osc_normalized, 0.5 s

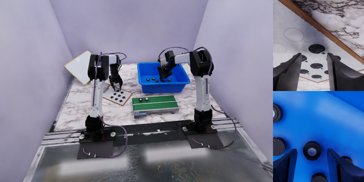R 485 -190 37, 50 25 -83, 44 -90 -1, 46. L 384 201 25, -3 1 -100, 25 -97 -2, 39. Camera -386 112 710, 73 -6 -68, -8 -100 0

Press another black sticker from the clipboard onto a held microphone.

[0.000, 0.001, -0.037, 0.000, 0.000, 0.000, -0.01, 0.000, 0.002, -0.067, -0.005, -0.003, 0.005, 0.12]
